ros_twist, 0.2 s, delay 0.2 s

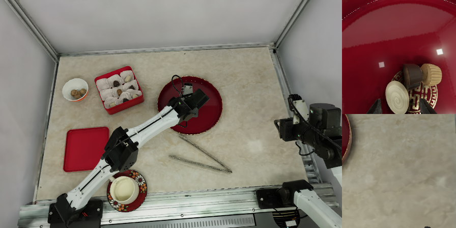R 245 -377 207, 62 6 -78, 9 -100 -1, 44. L 412 -57 29, 53 -10 -84, -16 -99 2, 39. Camera -10 37 927, 40 -2 -92, -6 -100 0

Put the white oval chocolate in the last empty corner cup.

right_twist: {linear: {x: 0.000, y: 0.000, z: 0.000}, angular: {x: 0.00, y: 0.00, z: 0.00}}
right_gripper: {position: 0.044}
left_twist: {linear: {x: -0.001, y: 0.002, z: 0.002}, angular: {x: -0.02, y: -0.01, z: -0.01}}
left_gripper: {position: 0.029}
